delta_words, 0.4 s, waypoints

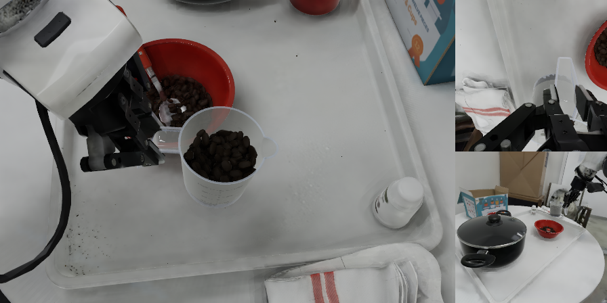R -69 395 210, 29 96 0, 0 0 100, 25. Camera 551, 1 89 45, 100 -1 0

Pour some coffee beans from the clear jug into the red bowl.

R left 32 up 30 tipnear 2 ccw 15 tipleft 17 close 25
